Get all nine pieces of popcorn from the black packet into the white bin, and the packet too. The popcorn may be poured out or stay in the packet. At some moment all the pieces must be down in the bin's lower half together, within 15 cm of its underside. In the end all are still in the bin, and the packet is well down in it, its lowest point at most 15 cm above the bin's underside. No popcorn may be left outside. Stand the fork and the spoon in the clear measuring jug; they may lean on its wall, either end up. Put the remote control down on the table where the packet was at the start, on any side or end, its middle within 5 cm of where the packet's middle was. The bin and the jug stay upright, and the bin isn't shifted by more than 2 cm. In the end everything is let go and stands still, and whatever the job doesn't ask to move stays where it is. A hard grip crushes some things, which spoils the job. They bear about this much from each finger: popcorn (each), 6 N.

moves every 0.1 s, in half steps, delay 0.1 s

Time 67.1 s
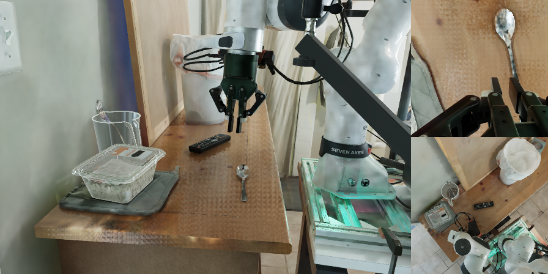C518 R518563446494599490594502467019e626452490

R528586493453466503500
R515582495465474503500
R506580497476480502500
R497568500486488501500
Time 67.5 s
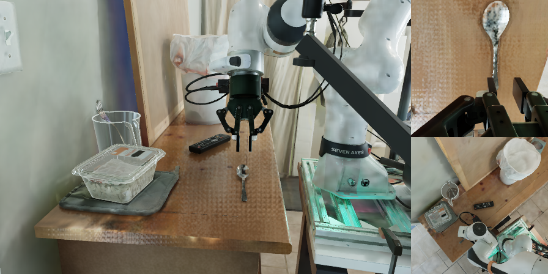C518 R524574445498593463599496485024e621452500

R492556503493494502500
R489538506
R487524505
R487514505
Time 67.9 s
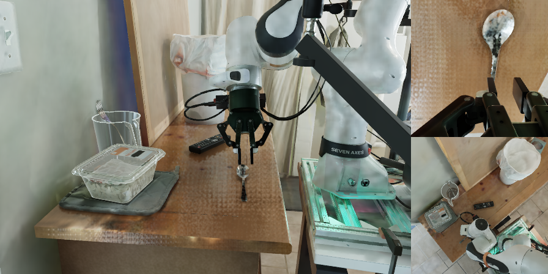C518 R525581444501591458599495491024e613450500

R487508505
R486506506
R486506506
R489506506
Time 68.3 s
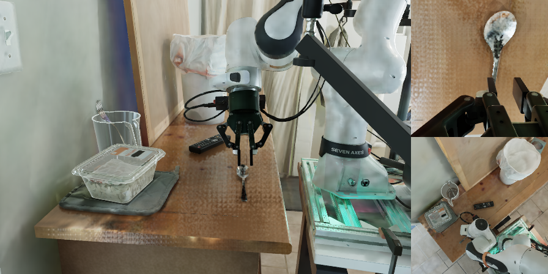C518 R524581444500591458599495491024e611450500

R493506505
R496504502
hold
hold
